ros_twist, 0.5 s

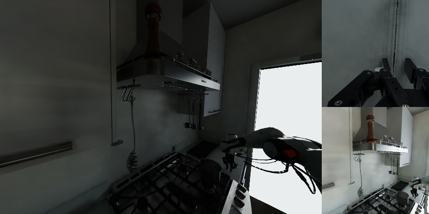R 604 -362 15, 0 -3 -100, -100 2 0, 31. Camera 94 637 677, 89 -45 -9, -45 -89 2

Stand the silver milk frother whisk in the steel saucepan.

twist: {linear: {x: 0.001, y: 0.000, z: -0.001}, angular: {x: 0.00, y: 0.00, z: -0.01}}
gripper: {position: 0.000}
